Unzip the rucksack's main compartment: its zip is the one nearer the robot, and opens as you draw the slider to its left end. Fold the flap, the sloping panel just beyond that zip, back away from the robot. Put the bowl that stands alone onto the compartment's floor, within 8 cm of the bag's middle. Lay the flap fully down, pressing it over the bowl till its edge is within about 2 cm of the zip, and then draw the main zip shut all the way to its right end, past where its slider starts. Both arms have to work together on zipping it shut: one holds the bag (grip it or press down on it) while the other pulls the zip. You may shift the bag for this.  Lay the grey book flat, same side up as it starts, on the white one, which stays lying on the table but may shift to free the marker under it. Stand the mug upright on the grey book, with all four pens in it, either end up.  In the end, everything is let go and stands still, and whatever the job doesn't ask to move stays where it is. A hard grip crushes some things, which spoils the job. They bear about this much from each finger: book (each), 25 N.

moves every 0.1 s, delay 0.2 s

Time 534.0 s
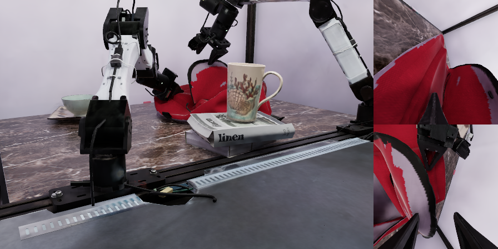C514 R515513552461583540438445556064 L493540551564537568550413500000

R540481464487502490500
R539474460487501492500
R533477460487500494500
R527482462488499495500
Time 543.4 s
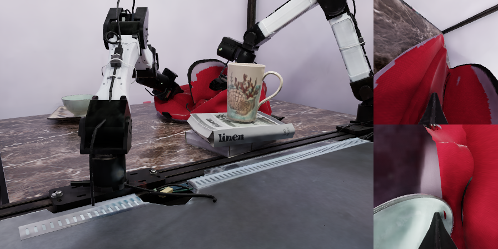C514 R530552538461592507438468572000 L493540550564537568549413500000

R493494504502500503500
R493494504502500503500
R493494504502500503500
R493494504502500503500
R494494504502500503500
R494495503
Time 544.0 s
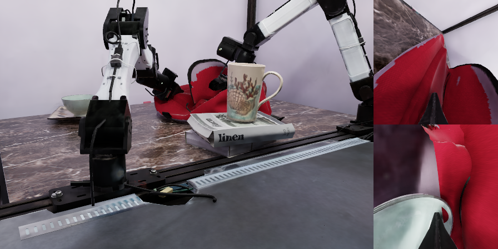C514 R530552538460591508439467572000 L493540550564537568549413500000

R495495502
R497496501
R498496501
R498497500
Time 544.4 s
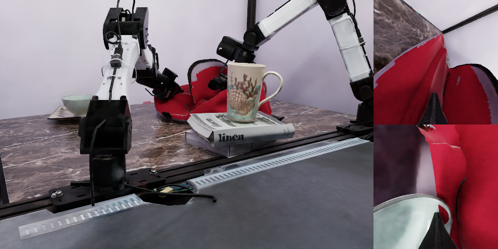C514 R529551539459591509439465571000 L493540550564537568549413500000

R498497500
R498497500
R499497500
R499497500
R499498500
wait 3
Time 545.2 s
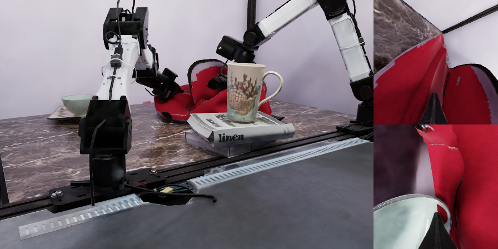C514 R528551539458590510439464571000 L493540550564537568549413500000

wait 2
R502501499
R502503499
R503504498
R503506498
R503506498
R503507499
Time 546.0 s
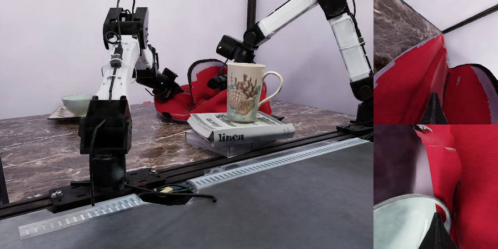C514 R528551539458590510440464571000 L493540550564537568549413500000

R503507499
R503507499
R503508499
R503508498
R503508498
R503507498
R503507498
R503507498
R503507498
R503507498
R504507498
R504507498
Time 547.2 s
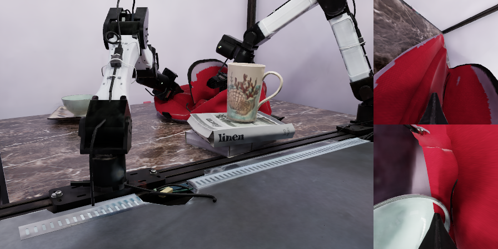C514 R527550540457589510440463571000 L493540550564537568549413500000

R503506498
R502504498
R501503499
R501503499
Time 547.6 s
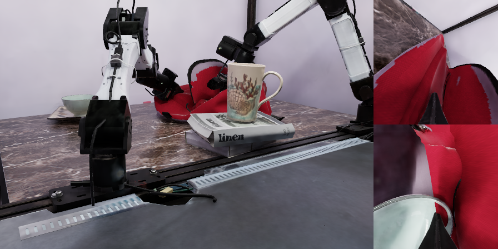C514 R528551539457590510440463571000 L493540550564537568549413500000

R501503499
R501503499
R501503500
R501503499
R501502499
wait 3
R500500500
hold
R499500501
hold
R498499502
R497498502
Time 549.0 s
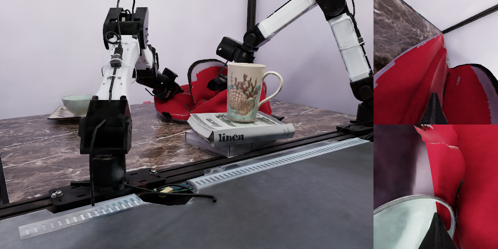C514 R528552539458590510440464571000 L493540550564537568549413500000

R497497502
R496495503
R496495503
R496495503
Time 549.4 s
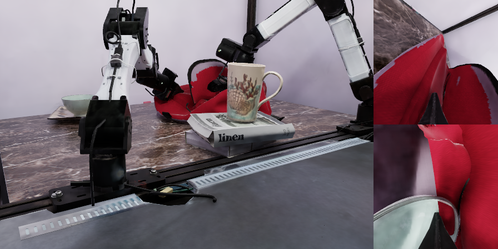C514 R528553539459591509439465571000 L493540550564537568549413500000

R496495503
R496495503
R496495502
R498497502
hold
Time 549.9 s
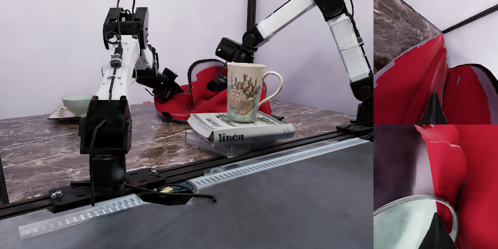C514 R528552539458590509439465571000 L493540550564537568549413500000

hold
hold
R501499499
R503498498
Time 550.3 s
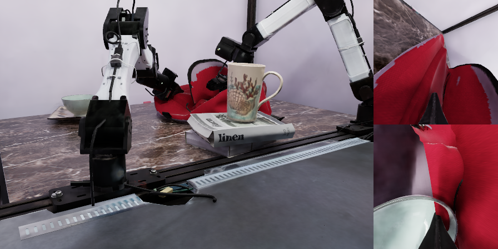C514 R528552540458590509439465571000 L493540550564537568549413500000

R507499495499500499500
R511500492499500498500
R516496489497500496500
R521492486496500494500
R523484485496500494500
R522476486497500494500
R522468487499500494500
R522463489500500493500
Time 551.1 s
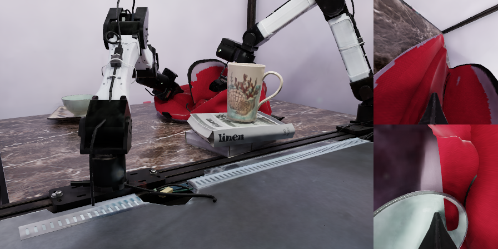C514 R532552537464593506437471572000 L493540550564537568549413500000

R521456490502501492500
R522450492504501491500
R518445493506501493500
R514443492508500495500
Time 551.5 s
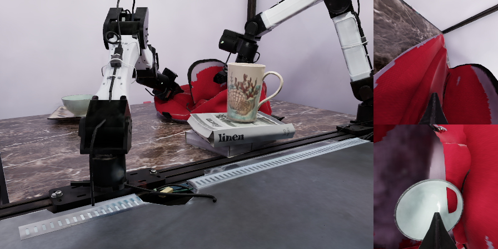C514 R536542537469595507436474573000 L493540550564537568549413500000

R506441492509500498500
R500439492510500500500
R495437493510500502500
R493437493510500503500
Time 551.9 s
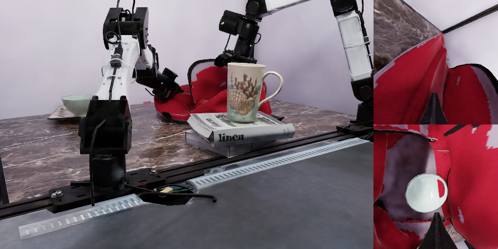C514 R534524537469594515436468570000 L493540550564537568549413500000

R498457493507500501500
R504479492504501498500
R509500492501501495500
R509505493500501495500
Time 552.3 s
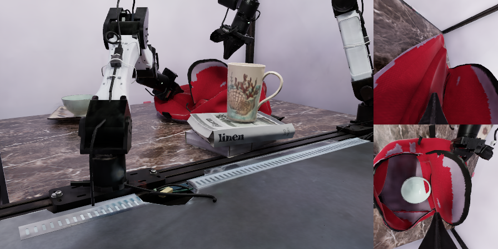C514 R531509537463590521438458566000 L493540550564537568549413500000

R506503493500501497500
R505503493500501497500
R504502494
R503502495
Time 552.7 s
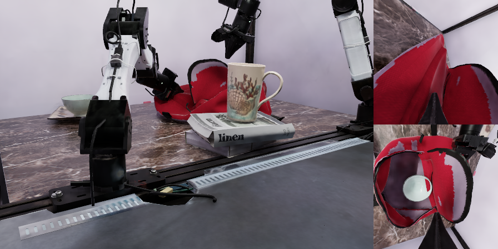C514 R532510536465591522437460567000 L493540550564537568549413500000

R503501498
R502501500
hold
hold
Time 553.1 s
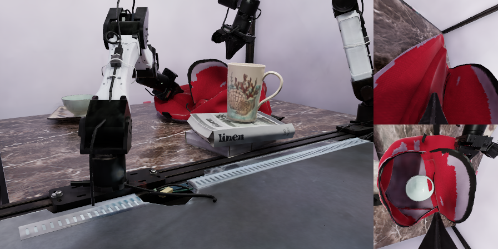C514 R533510535467592522437461567000 L493540550564537568549413500000

hold
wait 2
R487492506500498505540
R474486511500496510540
R472486512500496511540
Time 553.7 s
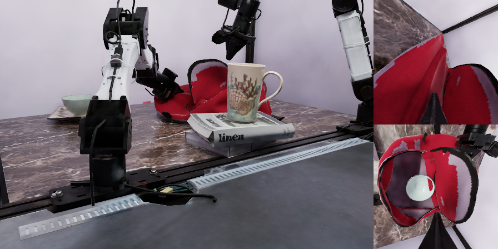C514 R533511535468592522436462567011 L493540550564537568549413500000

R465485520501497512540
R462487526501498512540
R460494533502498511526
R461503534502499509507
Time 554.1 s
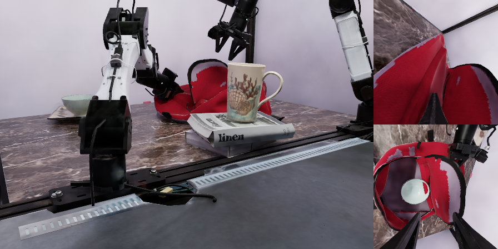C514 R526507538460589521439457566079 L493540550564537568549413500000

R463511532503498507500
R461513532503498507500
R462512530504498509500
R463511529505499511500
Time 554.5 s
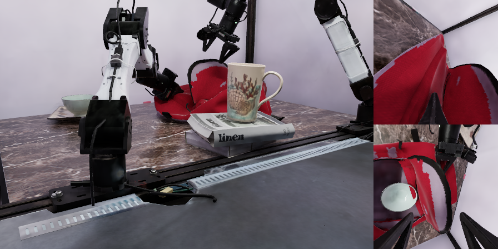C514 R516512547457587523441454566086 L493540550564537568549413500000

R474512521505499510500
R481515515504499509500
R496523505501499504500
R507519499500499501500
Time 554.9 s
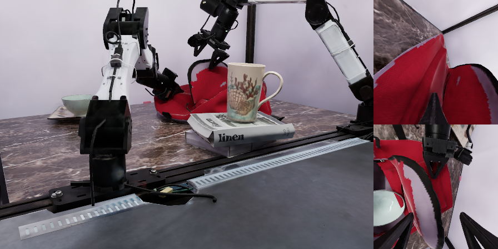C514 R511518550454585525443450566086 L493540550564537568549413500000

R517502491499499500500
R523486486498499500500
R516478491
R518478488498499501500
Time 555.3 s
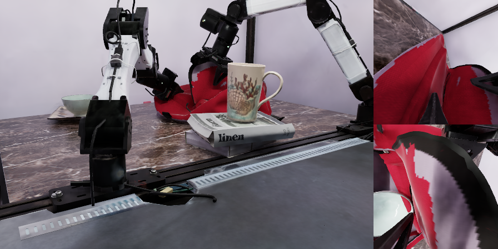C514 R517528547461589522440457568086 L493540550564537568549413500000

R521482484497499498500
R525486480495498496500
R525485477495498496500
R522484477495498497500
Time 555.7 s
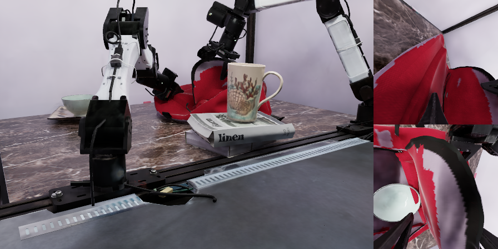C514 R524523544463591520439460568086 L493540550564537568549413500000

R520485476495498498500
R517486477495498499500
R516489478495498499500
R514491479495498499500
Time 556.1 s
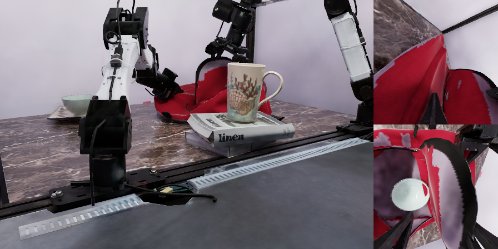C514 R529520539466592518437463568086 L493540550564537568549413500000

R513493480495498499500
R513494482495498500500
R511494483496498500500
R510494484496498500500
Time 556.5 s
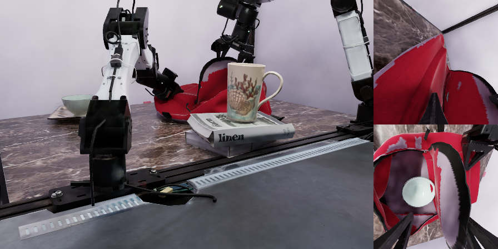C514 R533518535468593516436466569086 L493540550564537568549413500000

R505494487497498501500
R505496488497498501500
R506496488497498501500
R506495487497498501500
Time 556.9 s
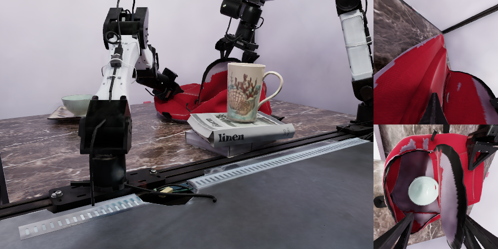C514 R536518533469594514435468569086 L493540550564537568549413500000

R505495488497498501500
R503495490497499501500
R502496491497499501500
R501496492497499501500
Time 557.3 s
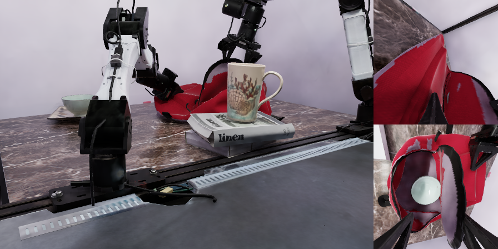C514 R538517531469594514435468569086 L493540550564537568549413500000

R501496493497499501500
R501496493497499501500
R500496493497499501500
R500496494
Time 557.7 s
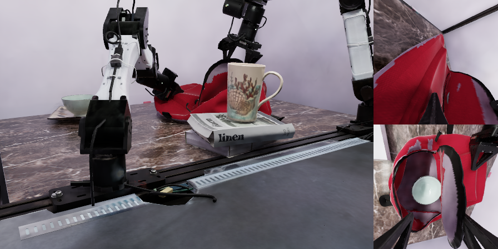C514 R538518531469594513435469569086 L493540550564537568549413500000

R499496495
R499497497
R498497499
R498498501
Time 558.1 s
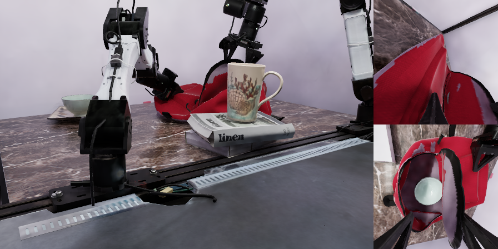C514 R538517529469595510434471569086 L493540550564537568549413500000

R498498502
R499498503
R499498503
R499498503
R499498503
R499498502
R499498502
R499499502
R499499502
R499499502
R499499502
R499500502
hold
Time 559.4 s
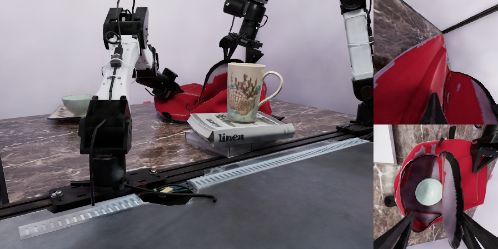C514 R538516529468594510434470569086 L493540550564537568549413500000

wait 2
L500495500
L500489500
L500484500
L500479500
L500473500
L500467500
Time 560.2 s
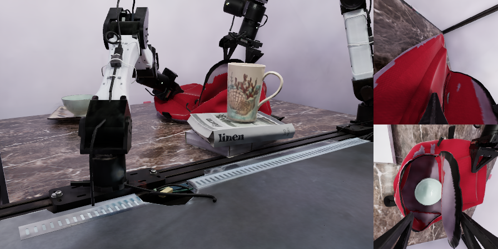C514 R538516529468594511434470569086 L493541550564537567549413501000

L500462501
L500456502504500500500
L500459502505500500500
L500466502505500500500
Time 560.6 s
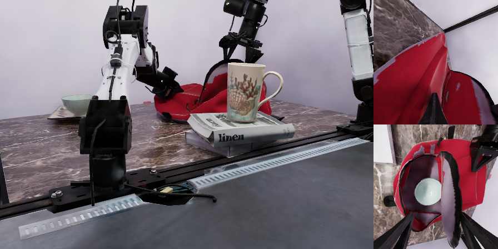C514 R538516529468594511434470569086 L493538550564540566550413504000

L500473501504500500500
L500477501504500500500
L500477502504500500500
L500476502504500500500
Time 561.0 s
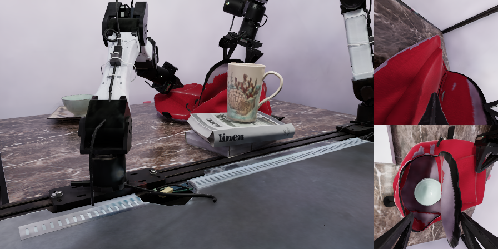C514 R538516529468594511434470569086 L493536550564539566550413504000

L500477502504500500500
L500481502504500500500
L500489501
hold
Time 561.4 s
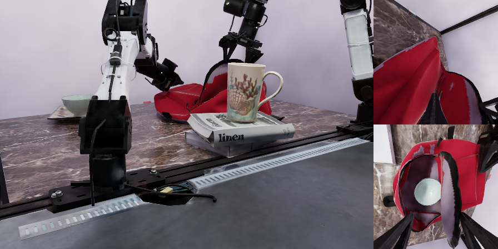C514 R538516529468594511434470569086 L493529550564537568549413501000

L500505500
L500506500
L500506500
L500506500
L500506500
L500506500
L500506500
L500505500
L500505500
R503502497 L500505500
R506502495499499498500 L500505500
R509503493498499497500 L500505500
R511501491498499497500 L500505500
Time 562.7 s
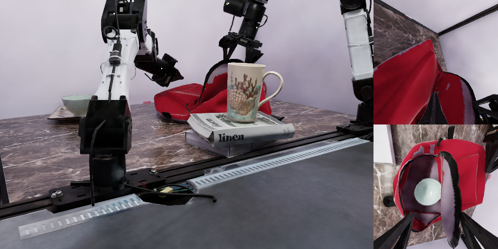C514 R538517529469594511434470569086 L493528550564536568549413500000

R513501489497499497500 L500505500
R515501487496499496500 L500505500
R514501488497499496500 L500505500
R514501486496499496500 L500506500
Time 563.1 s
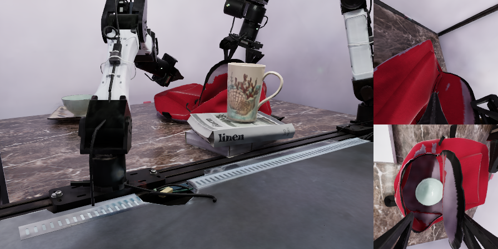C514 R539518529469595510434471569086 L493528550564536568549413500000

R515501485496499496500 L500506500
R515500485496499496500 L500506500
R515500484496499496500 L500505500
R515500484496498497500 L500503500
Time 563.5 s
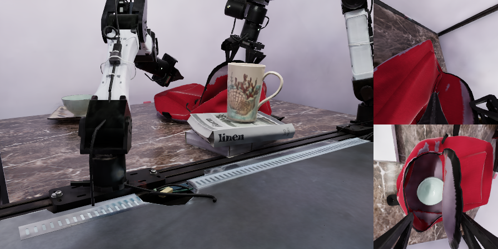C514 R541519528471595509433473569086 L493528551564536568549413500000

R514499484496498497500
R512498485496499497500
R509497487497499498500
R508497488497499498500
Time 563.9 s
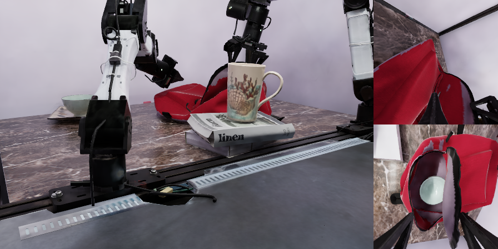C514 R543519527473596508433475570086 L493529551564537568549413500000

R508497488497499499500
R507497488497499499500
R507497489497499499500
R504497492
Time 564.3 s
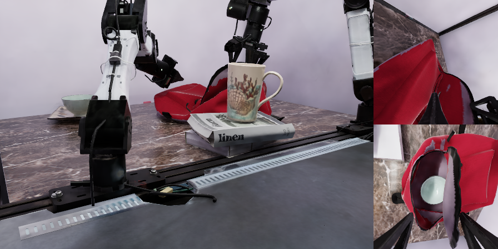C514 R544519526474596507432476570086 L493529551564537568549413500000

R502499496
hold
hold
hold
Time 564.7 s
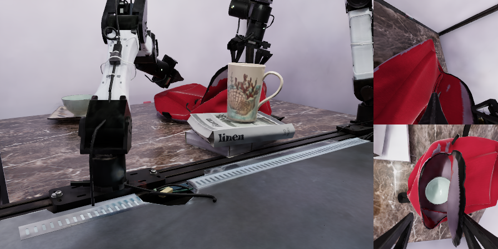C514 R545518523474597505432478570086 L493529551564537568549413500000

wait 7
R501501499
R503503497499500499500
R504503497
R505503496499499499500
R506503494
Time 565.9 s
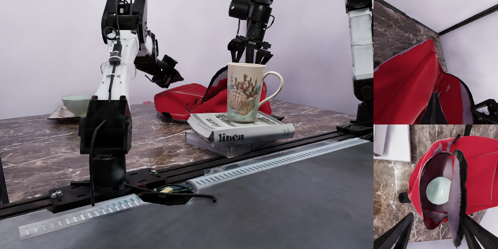C514 R546519523475597504431479570086 L493529551564537568550413500000

R506503494498499499500
R504501495
R501499496
R501499497
